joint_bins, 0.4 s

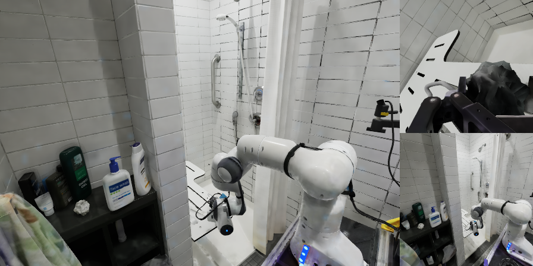R joints 1 92 -11 -79 -137 118 50, 627 -238 -264, 73 -64 -25, -58 -37 -72, 76. Camera -84 602 639, 67 -66 -34, -71 -70 -4

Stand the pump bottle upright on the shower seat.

142 98 134 72 128 106 137 255
